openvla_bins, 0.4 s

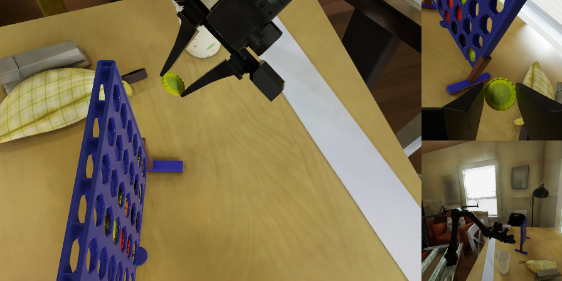R -39 -74 494, -71 68 18, -70 -70 -15, 29. Camera 532, 0 -46 -89

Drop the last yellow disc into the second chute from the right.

127 153 61 93 78 156 71
